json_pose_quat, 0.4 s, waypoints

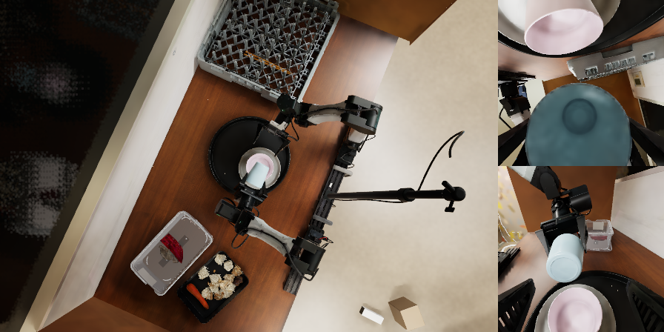R 334 -56 202, 16 98 -8, 98 -17 -5, 94. L 324 76 169, 5 -90 -43, 97 -6 24, 76. Camera 317 151 1511, 4 -9 -100, -92 -39 0
{"right": {"position": [0.334, -0.056, 0.202], "rotation": [0.451, -0.571, -0.462, -0.507], "gripper": 0.094}, "left": {"position": [0.324, 0.076, 0.169], "rotation": [0.432, 0.658, 0.532, -0.312], "gripper": 0.076}}

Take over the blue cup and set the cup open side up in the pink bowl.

{"right": {"position": [0.336, -0.117, 0.199], "rotation": [0.442, -0.575, -0.450, -0.522]}, "left": {"position": [0.331, 0.061, 0.173], "rotation": [0.410, 0.815, 0.369, -0.180], "gripper": 0.065}}
